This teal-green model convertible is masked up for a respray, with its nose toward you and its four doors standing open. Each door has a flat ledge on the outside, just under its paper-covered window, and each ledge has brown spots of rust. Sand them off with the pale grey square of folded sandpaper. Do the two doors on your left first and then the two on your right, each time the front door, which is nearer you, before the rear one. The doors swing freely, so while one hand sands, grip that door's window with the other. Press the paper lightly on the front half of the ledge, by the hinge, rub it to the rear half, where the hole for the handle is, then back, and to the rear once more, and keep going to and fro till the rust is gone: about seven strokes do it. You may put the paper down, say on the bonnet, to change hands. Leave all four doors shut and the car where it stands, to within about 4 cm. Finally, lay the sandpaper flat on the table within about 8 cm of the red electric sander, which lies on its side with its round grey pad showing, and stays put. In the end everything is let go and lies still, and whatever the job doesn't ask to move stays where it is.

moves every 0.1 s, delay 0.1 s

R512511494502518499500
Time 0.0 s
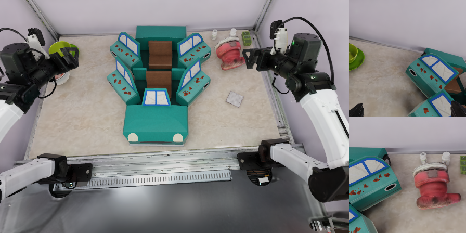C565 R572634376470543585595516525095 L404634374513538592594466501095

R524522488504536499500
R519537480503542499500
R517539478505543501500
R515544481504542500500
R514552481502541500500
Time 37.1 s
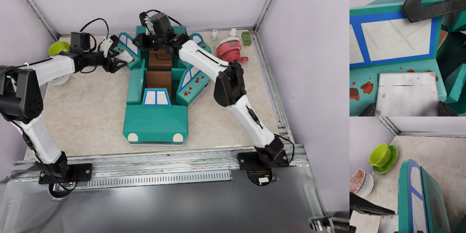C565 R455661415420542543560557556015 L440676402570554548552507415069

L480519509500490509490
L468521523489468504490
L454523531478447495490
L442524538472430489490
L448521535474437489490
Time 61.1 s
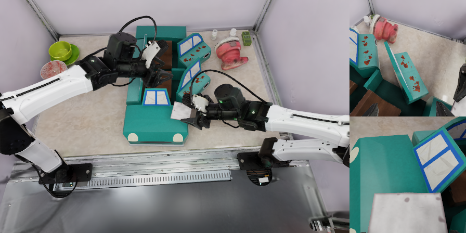C565 R513662332418548530530491595069 L498639363578550538550488414062

R559498541497530511490 L546523549485472500500
R551499544499529511490 L545534548485473500500
R537517543497523505490 L538538538487479501500
R527529543495519501490 L533536530490484502500
R514520531498511501490 L521530517494491503500
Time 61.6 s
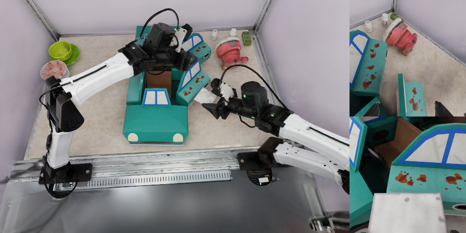C565 R533668349432547556563499578069 L518649382567555550570475433060

R504506517501505502490 L514524508497496503500
R498491506504501504490 L504529500497499505500
R496476506508500507490 L501534498497500506500
R496478505507500506490 L501526497498500505500
R497480504507500506490 L500522497498500505500
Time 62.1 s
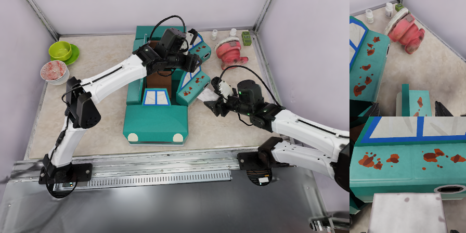C565 R535675353436553556567501575069 L521658385564559549573474436060

R497483503506500505490 L500518497499499504500
R498488502504500503490 L500515497499499503500
R499496500 L500513497499499503500
L500513497499500503500
R500502500 L500511497
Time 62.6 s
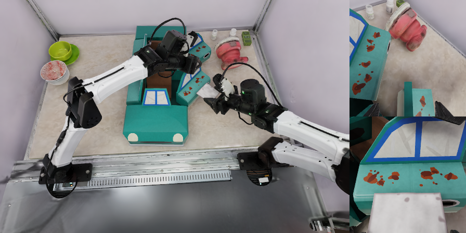C565 R534670354434546559567500574069 L521660385563560549573475437060

R500502500 L500509498
R500502500 L500506499
L500502500
hold
hold
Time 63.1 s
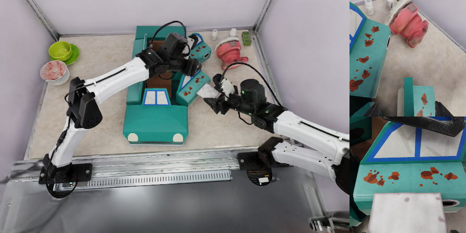C565 R534670354434546559567500574069 L521662384562562549574476437060

hold
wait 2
R486489503506491499490 L500499500500500500484
R471476506512482499490 L500499500500500500484
R464475508514478498490 L500499500500500500475
R463474508516477499490 L500499500500500500485
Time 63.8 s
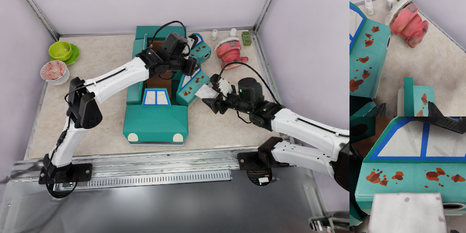C565 R530670355430547554560497580069 L521662384562562549574476437040

R468482507515480499490 L500499500500500500479
R472489506512483499490 L500499500500500500487
R480504504507487497490 L500499500500500500474
R487517501503490496490 L500499500500500500482
R493513499502493497490 L500499500500500500492
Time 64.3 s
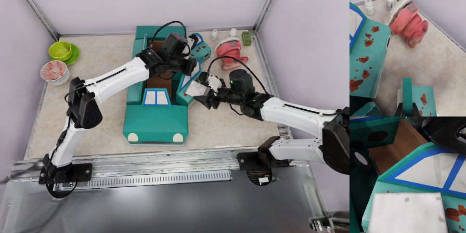C565 R522672358424548545546490588069 L521662384562562549574476437009

R495505498503494499490 L500499500500500500493
R496497498504495500490 L500499500500500500493
R497495498504496501490
R497496498503497500490
R498497498503497500490
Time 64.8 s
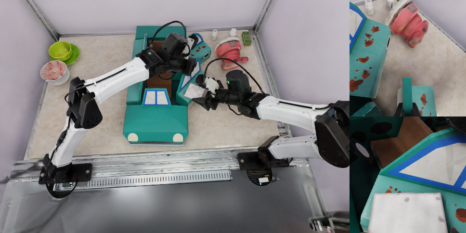C565 R521674357424549543544490589069 L521662384562562549574476437009

R498497498503497500490
R499497499502498500490
R499498499
hold
hold
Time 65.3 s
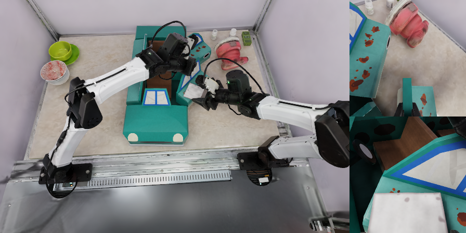C565 R521674357423548542542488590069 L521662384562562549574476437009

hold
R511512502498505493490
R522525504496510486490 L501500499
R534526517488529491490
R544523528481547498490
R553523534474561507490
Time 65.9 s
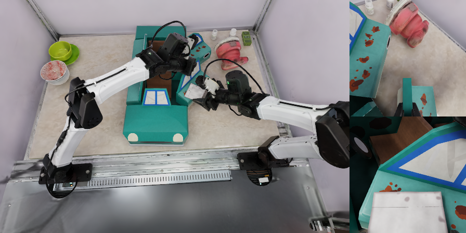C565 R523675358428551546549492587069 L521662384562562549574476437009

R560522538472570514490
R544521525476550510490
R525522508480527505490
R507525487490496494490
R496528472499474485490
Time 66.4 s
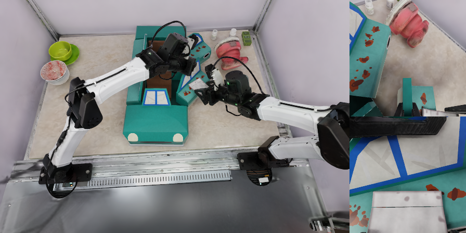C565 R527674364438550560575517564069 L521662384562562549574476437009

R489529459509456478490
R483529448516443475490
R487524460514456478490
R493518477511473484490
R510519498498503491490
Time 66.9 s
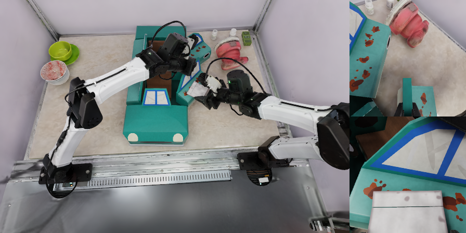C565 R524675359428551547546484587069 L521662384562562549574476437009

R523522513487526497490
R536524522477546506490
R549525529471562513490
R543522526472556514490
R534520518475544514490
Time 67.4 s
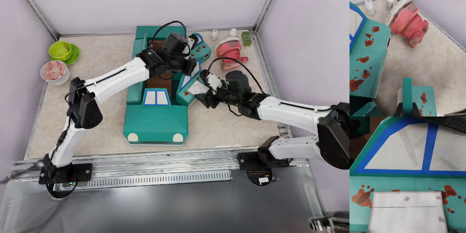C565 R527675363437552558570506571069 L521662384562562549574476437009

R517523500483516504490
R504525485490493494490
R495528469502470483490
R487530455510452477490
R486527456515451476490
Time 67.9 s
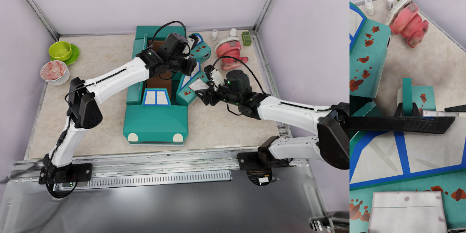C565 R527675363435552555567505574069 L521662384562562549574476437009

R485522459516455479490
R497519482507481486490
R510519500498504491490
R526523513484530500490
R539526523475550507490
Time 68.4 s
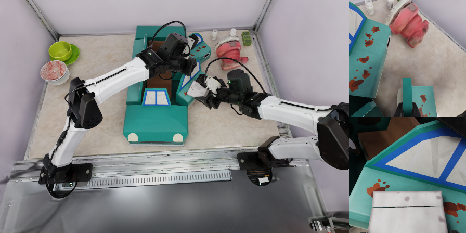C565 R525675360430551549549485586069 L521662384562562549574476437009

R544525526471558514490
R547522528471561517490
R530521513478537511490
R513522498483513503490
R500526479494485491490
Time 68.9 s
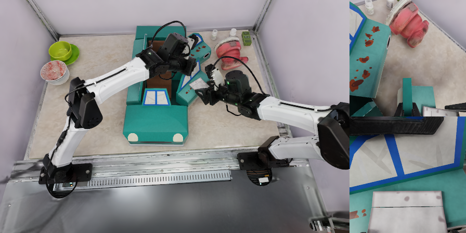C565 R528674364439551561576517563069 L521662384562562549574476437009

R490528464502464482490
R485528454512450478490
R480527445518441476490
R486522463512460481490
R499517487507485486490
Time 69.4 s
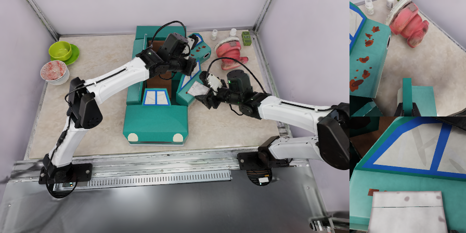C565 R524675359428552547547486587069 L521662384562562549574476437009

R516521505493514494490
R529523519483536501490
R540524525475553509490
R552524532470566516490
R548522528473560516490
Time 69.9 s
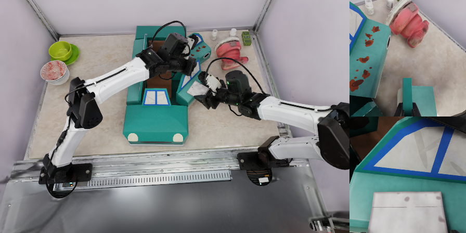C565 R527675362437553557567500574069 L521662384562562549574476437009

R542521520476550515490
R532503486494516503490
R524485454512486492490
R519487453514481489490
R508488470511484491490
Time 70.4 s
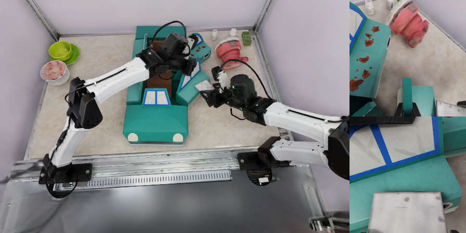C565 R535668357439545564576510565069 L521662384562562549574476437009

R502508489502492492490
R502526496494497490490
R503521497495499493490
R503511498497500496490
R503507499498500498490
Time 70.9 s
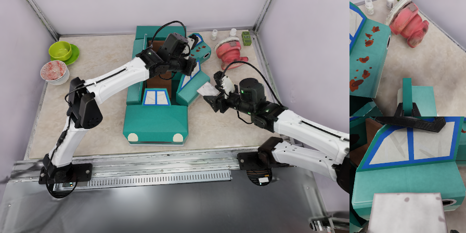C565 R535669354437547561571504570069 L521662384562562549574476437009

R503506499
R502505500
R502504500
R501503501
R501503500
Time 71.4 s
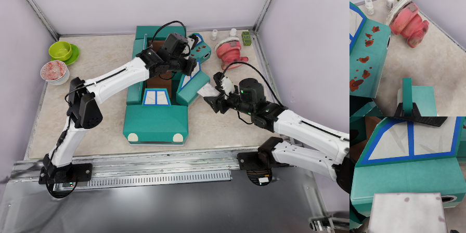C565 R535670354437549561571504570069 L521662384562562549574476437009

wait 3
R499498501
R500498501
R500498501
R499498501
R499498501
R499498500
R499498500 L483499503500487500492
R499498500 L467499506500475500492
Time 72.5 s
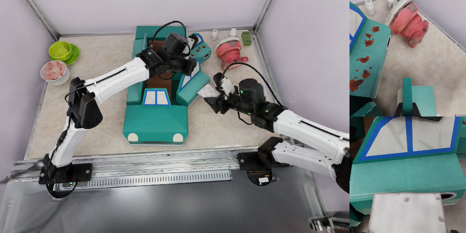C565 R535671354438549560571504570069 L521662384562561549574476437009

R499498500 L447499504500460500492
R499498500 L436499500499452501493
R499498501 L435499494499450501493
R500498501 L437498488499451501492
R499484512503499501490 L447498486499459501492
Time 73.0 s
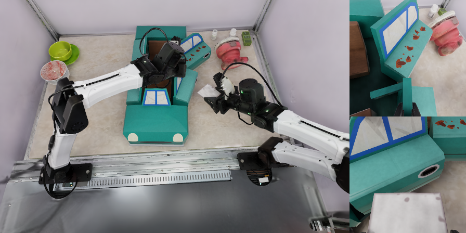C565 R535671354437549561571504570069 L503662384531561573595476479009

R498471522505497501490 L456498486500467501492
R500465533507497501490 L470498490500478501492
R503464537508498501490 L479497494500486501492
R504474534506498500490 L485492497500492501530
R503480533505499499490 L486487498500494501530
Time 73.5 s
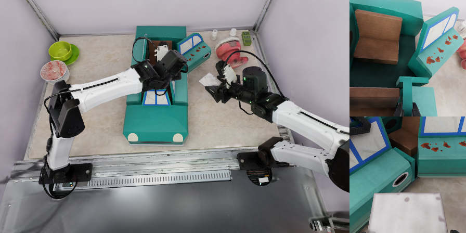C565 R537663365438546564572502569069 L496662381514561578597476501013

R501482535505499500490 L493451499505498494540
R500482537506499500490 L499414506510503486516
R499485538507499500490 L508403516511512482516
R497488539507499500490 L515403522511520480507
R495491539507499500490 L522433534507529483505
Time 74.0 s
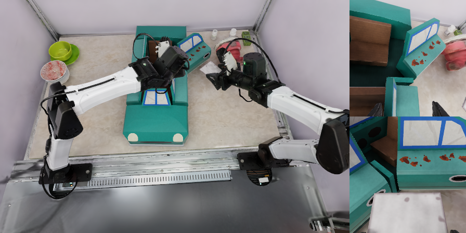C565 R538662378440546565574501568069 L503648379528555579593465491058

R494493539506499500490 L524467547504534488500
R495494540506499500490 L522484554503536490500
R495494540506499500490 L524496555504538491500
R497505535503500499490 L518500549508538492506
R499517529499500498490 L512493543514538490506
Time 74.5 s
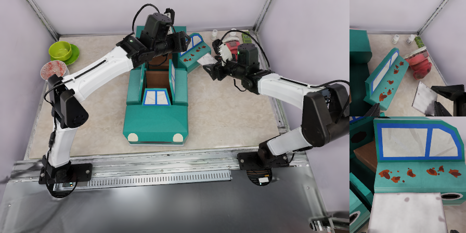C565 R536666392441546566574500567069 L510642400563546563577451459061

R500513519 L502493538516534490510
R501504512 L494494536517530490506
R500492507503499500490 L492503530510519495500
R498486506504499500490 L492511523504509499500
R499487506504499500490 L497519513500504502500
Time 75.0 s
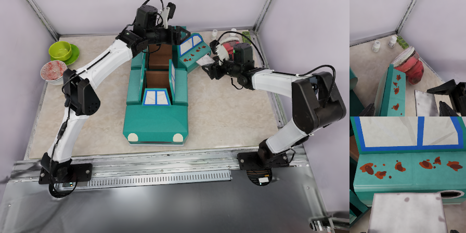C565 R536672395442549565575501566069 L510648414581534547558451435070

R499489505504499500490 L500529504497502504500
R500494502 L500535500495502505500
R501498500 L501539497495503506500
L500532498496502505500
L497524501497502504500
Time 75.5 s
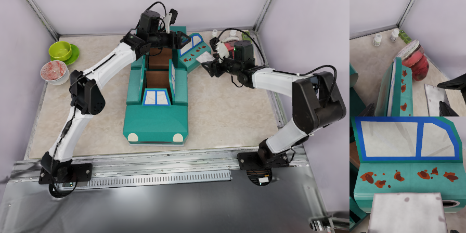C565 R536670397442547566574499567069 L512659413581539544559450437070

L494513504
L493506505
L492503505
L492502505
L492502505
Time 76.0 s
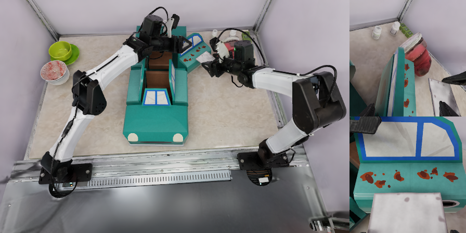C565 R536670397442547566574499567069 L513661412581541543559450437070

L494502504
L494501504
L495500505
L496497504
L499494502
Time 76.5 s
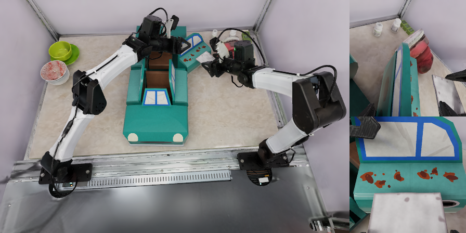C565 R536670397442547566574499567069 L511663413580542542559450437070

L501495500
L502496499
L502498499
L501500498
L501500498
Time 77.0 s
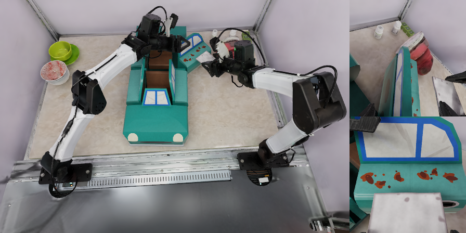C565 R536670397442547566574498567069 L511662413581542542559450436070

L501501499
L501500499
R488499501502492498490 L501500499500500500483
R476498503505484496490 L500501499500500500483
R469499506506480495490 L500500500500500500472
R466506508505479494490 L500501500500500500482
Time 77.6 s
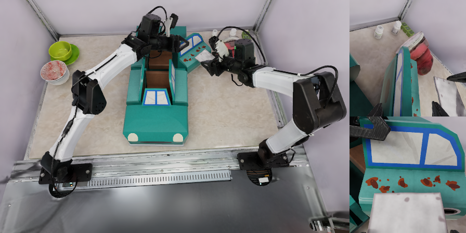C565 R533665399436543564569493572069 L511662413581542542559450437047

R470518507502482494490 L500499500500500500475
R472523505500485494490 L500499500500500500485
R477527504498488495490 L500499500500500500478
R482530505496491495490 L500499500500500500486
R487527502495494496490 L501499499500500499492
